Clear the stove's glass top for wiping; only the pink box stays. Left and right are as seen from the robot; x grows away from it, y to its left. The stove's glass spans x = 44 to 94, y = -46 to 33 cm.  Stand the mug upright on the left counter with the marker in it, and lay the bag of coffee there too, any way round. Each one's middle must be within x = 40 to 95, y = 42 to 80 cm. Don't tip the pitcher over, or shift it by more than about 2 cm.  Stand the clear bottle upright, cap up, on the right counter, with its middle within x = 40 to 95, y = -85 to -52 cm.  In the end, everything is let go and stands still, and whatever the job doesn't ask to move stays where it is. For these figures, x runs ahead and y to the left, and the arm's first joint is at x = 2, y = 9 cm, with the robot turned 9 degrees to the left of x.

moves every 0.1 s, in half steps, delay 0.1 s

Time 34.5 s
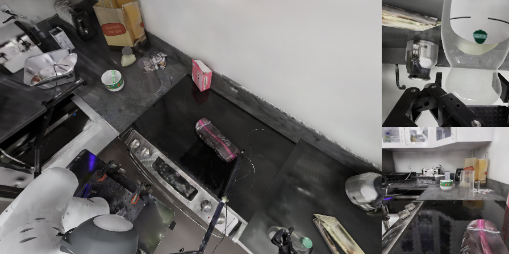C563 R601687229570546555435508576081e462594218

R506506499502498496507
R508502498
R506498499
R505496501
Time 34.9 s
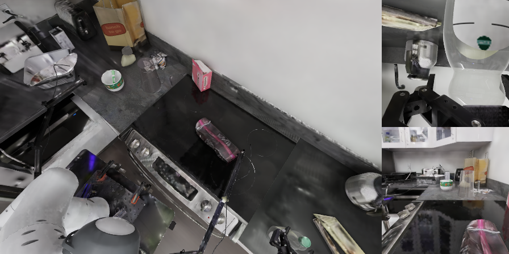C563 R602688229570544556435508576088e462595217

R503496501
hold
hold
hold
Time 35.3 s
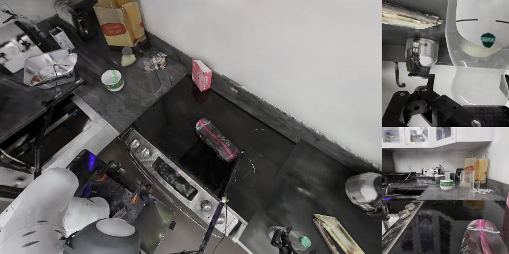C563 R602688229570544556435508575088e462595216

R497502502
R497502502
R497502502
R497502502
R497502502
R497502502
R497502502
R497502502
R497502502
R497502502
R498502501
R498502501
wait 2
R480492493
R461484488
R430464466
R405442446
R385422453495494499460
R372412470489490497460
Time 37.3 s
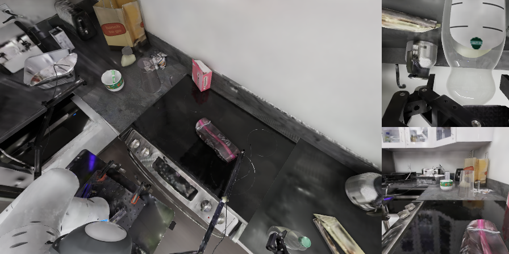C563 R594684223570545556435507575084e457588215

R361406515479480500460
R353406553470472504460
R345404580462466506460
R340402590459466505460
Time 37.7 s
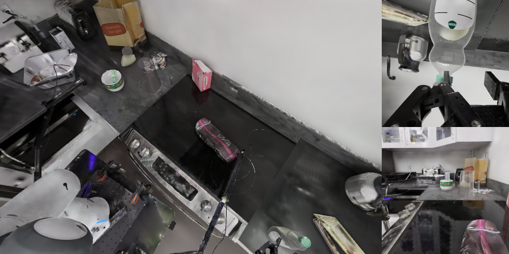C563 R578672226563552558426515566043e444573220

R338410600457464506460
R340420606456464507468
R350444621454462508478
R362464633454462508488
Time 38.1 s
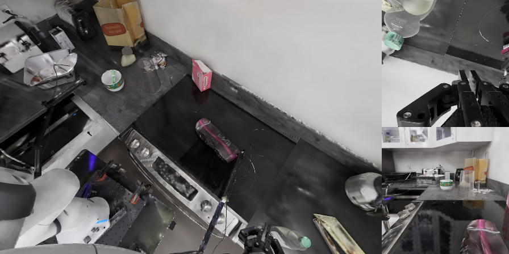C563 R558661243549566557414526544001e429559234

R384494643454464508500
R404518645455466505500
R427540646456468504500
R442554644458470503500
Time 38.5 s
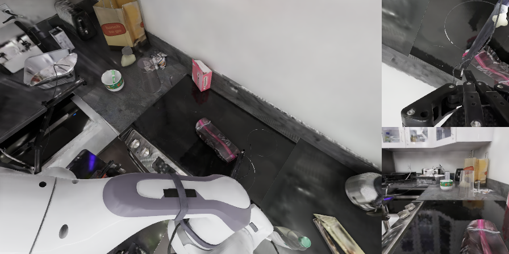C563 R543661267534580549406529518000e419554245

R455562642460470502500
R464562641460470502500
R472564643462470501500
R476566647464470502500
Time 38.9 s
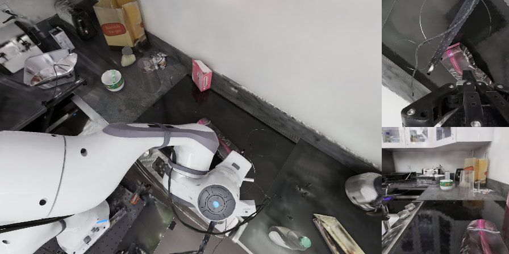C563 R534671291524591535404528493000e420554251

R480568650467470503500
R485568654467472503500
R491566657470472504500
R497568659468472505500
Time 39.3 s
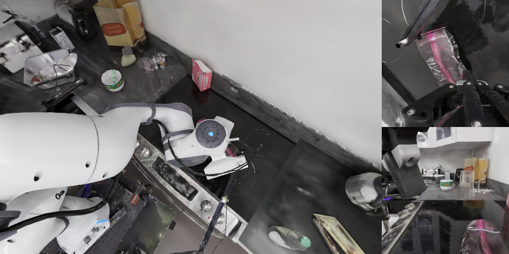C563 R527681314518597519407523470000e428558255

R496570657467472507500
R498570656465472507500
R500568652465472507500
R502566649466474506500
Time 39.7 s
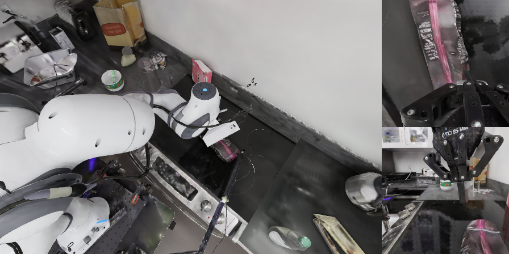C563 R521690337513599503414513450000e438566265

R509560631471478505500
R513554615473482506500
R519542588479488503500
R521532569483492503500
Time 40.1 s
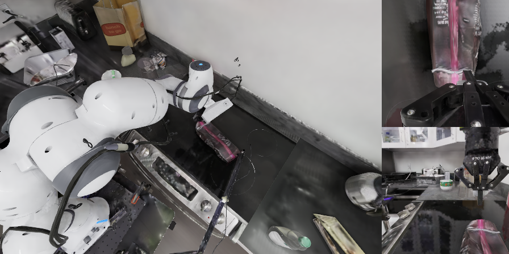C563 R518698355511599491422503438000e446576277

R522520543489496502500
R521510525
R520504511
R517500506
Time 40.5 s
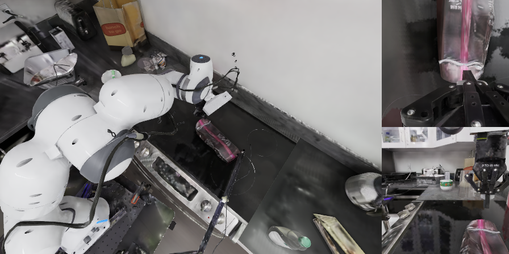C563 R519701360511599487423500436000e448582282

R514498504
R510498506
R504500507
R500502504
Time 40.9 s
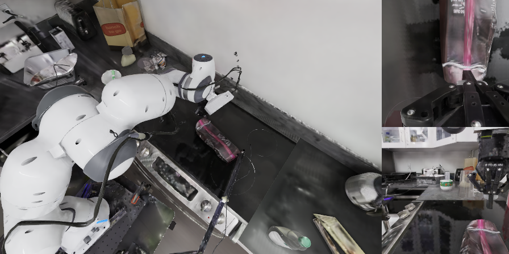C563 R521700360511598486423500437000e449583283

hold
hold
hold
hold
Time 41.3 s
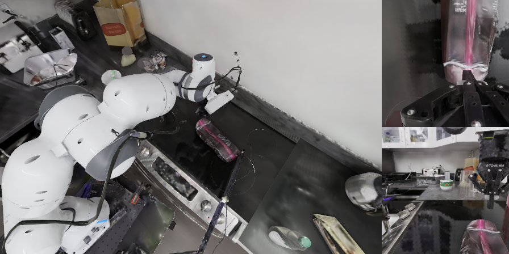C563 R521701360511598486423500437000e449584284

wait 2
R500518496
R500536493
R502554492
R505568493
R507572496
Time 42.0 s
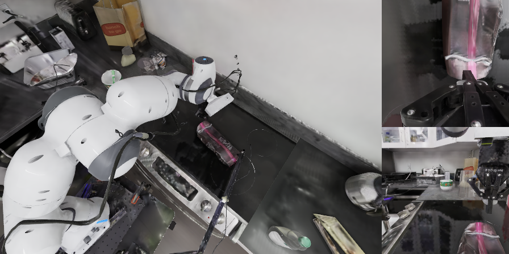C563 R521706359510598485422498437000e451586284

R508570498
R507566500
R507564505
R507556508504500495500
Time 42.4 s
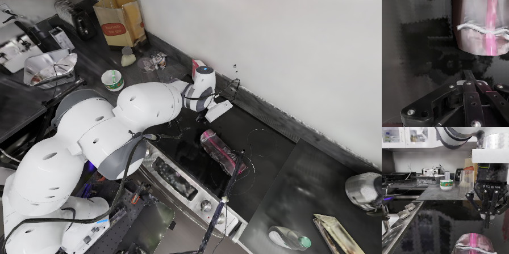C563 R521716357509598485423497437000e453590286

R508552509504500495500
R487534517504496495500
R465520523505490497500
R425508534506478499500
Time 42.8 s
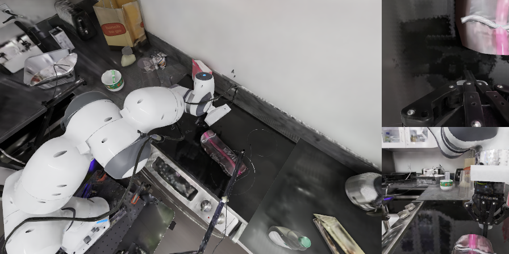C563 R520723358509599486424497435000e454593287

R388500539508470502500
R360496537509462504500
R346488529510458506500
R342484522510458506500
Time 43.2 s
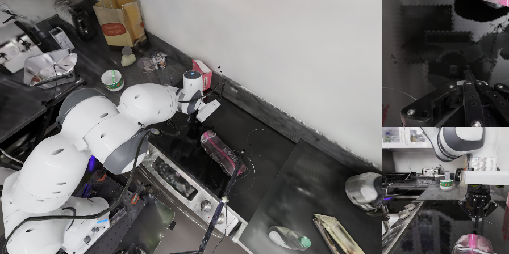C563 R503725367508599491436498424000e451591288

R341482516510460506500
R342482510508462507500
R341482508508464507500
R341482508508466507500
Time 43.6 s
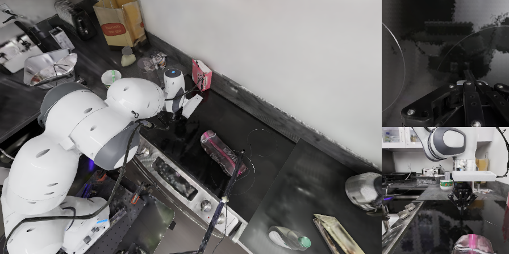C563 R480725372504600495451498413000e447586289

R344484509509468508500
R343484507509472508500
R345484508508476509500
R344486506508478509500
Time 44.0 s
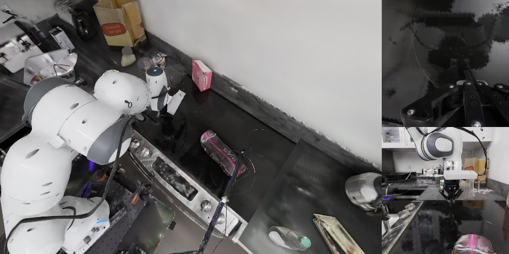C563 R457725376499600498464498407000e443583290

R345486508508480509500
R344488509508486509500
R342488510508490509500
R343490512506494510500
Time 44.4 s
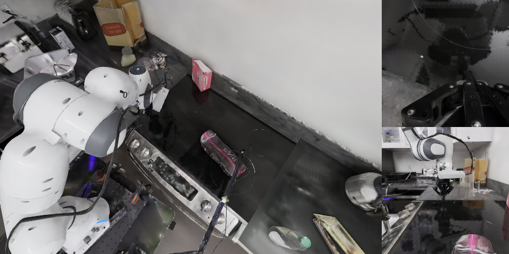C563 R435725380493600500475499403000e439581293

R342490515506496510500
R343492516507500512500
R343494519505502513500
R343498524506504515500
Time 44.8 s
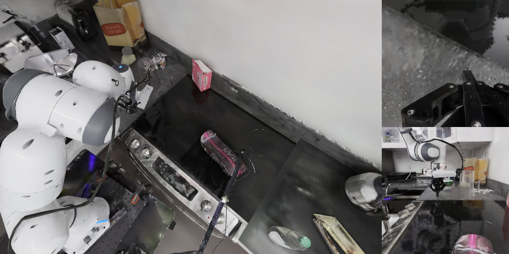C563 R412724383489599501479499402000e433582297

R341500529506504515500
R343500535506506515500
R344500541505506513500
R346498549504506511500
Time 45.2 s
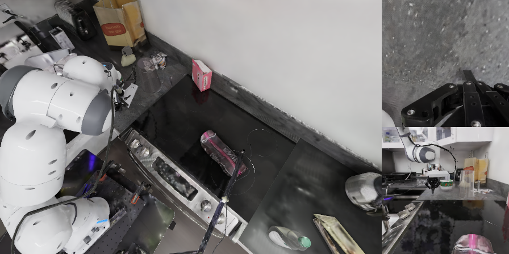C563 R389724387484599503480500402000e427584303

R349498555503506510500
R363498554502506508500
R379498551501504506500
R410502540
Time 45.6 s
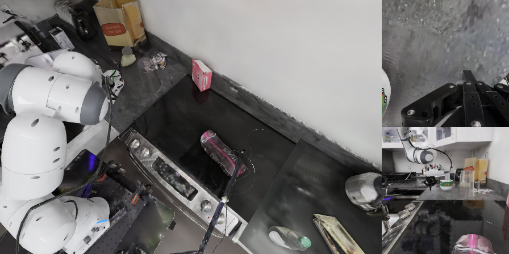C563 R368724395481598504480501402000e420587309

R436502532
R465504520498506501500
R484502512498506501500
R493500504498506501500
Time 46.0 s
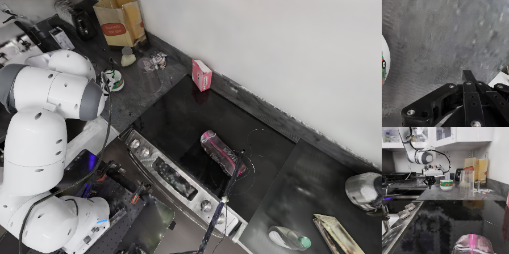C563 R361724398480598504481501402000e416590313

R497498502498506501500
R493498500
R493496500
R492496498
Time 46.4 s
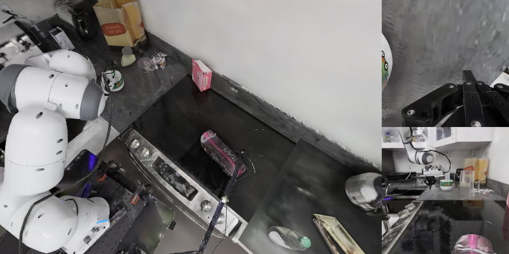C563 R361725399480598504479500402000e416591313

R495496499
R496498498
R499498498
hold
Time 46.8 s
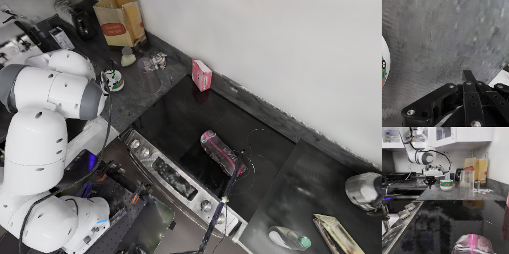C563 R360724399480598504478500402000e416590313

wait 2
R515484494499502498500
R528470488499504498500
R561442474497508495500
R590418460496512493500
R625418440495514491500
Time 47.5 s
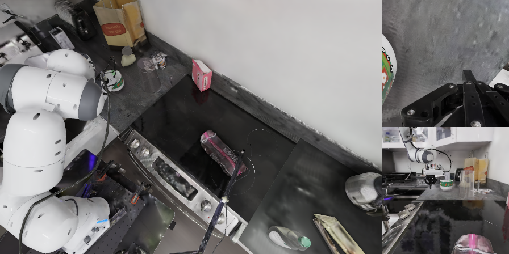C563 R365720399481598504474499403000e418587309

R649428426496516489500
R662452416496514489500
R663470411494514490500
R660480410494512490500
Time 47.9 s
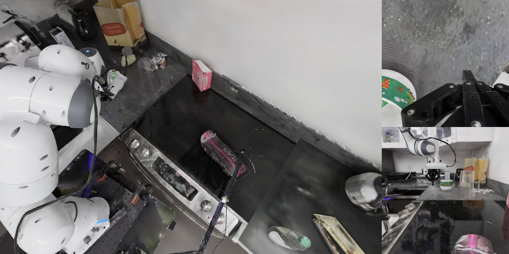C563 R389711392486599503463498407000e423577299

R658482414494512490500
R657482416494512490500
R657482419494512490500
R658482421494512490500
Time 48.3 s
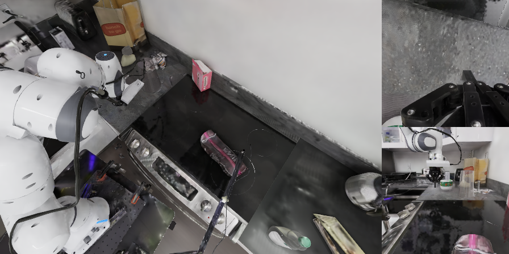C563 R413709383491600501454497411000e427572290

R658482421494512490500
R656484422494512490500
R657484424494510490500
R655484425494510490500
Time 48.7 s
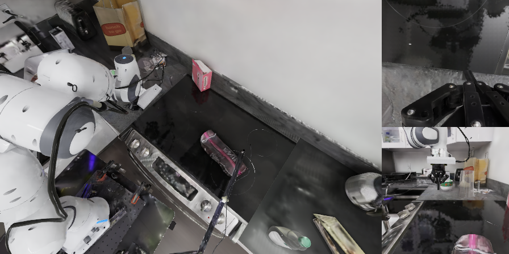C563 R438707374496600499445497416000e429568284

R653486426493512492500
R653486428493512492500
R653484433493512492500
R656486438495512491500
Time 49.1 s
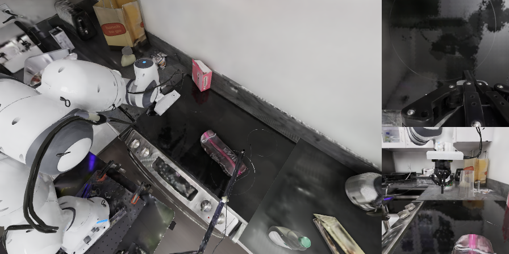C563 R463706364500600496437497422000e432567279

R657486440495512491500
R659488439493510492500
R660490440492510491500
R662494444492510491500
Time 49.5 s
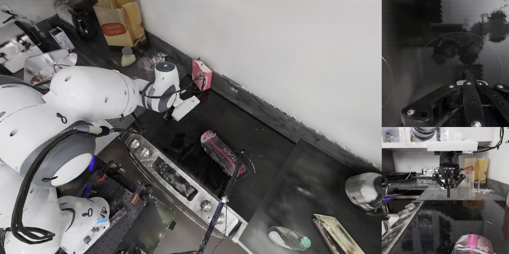C563 R486702354504600493429498429000e435568276

R663502446492510491500
R657508449492508493500
R654510451492508493500
R636512459493506495500
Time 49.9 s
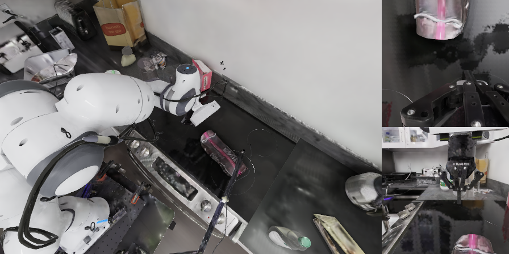C563 R509699346508599490423500436000e440571275

R619514466494504494500
R593514474495502496500
R576514479
R549514485495496499500
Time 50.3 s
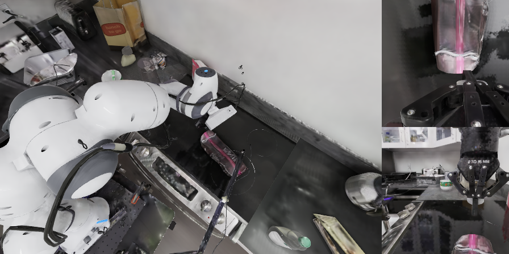C563 R523699342510599488420501440000e445574275

R533514490495494499500
R520516491496494500500
R516516491497494499500
R514514492497494499500
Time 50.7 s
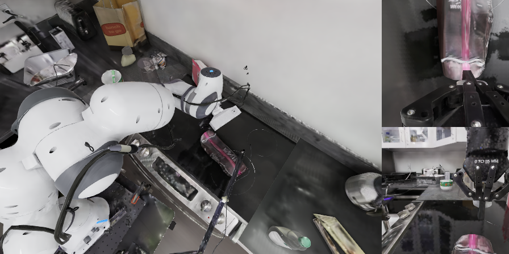C563 R526699342510599487419500441000e447576275

R514514492497494499500
R514512492497494499500
R510510494
R505506497
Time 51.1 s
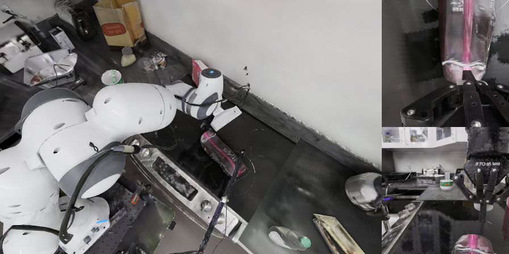C563 R527701341511598486421500439000e448577275

hold
hold
R497496502
R497496502
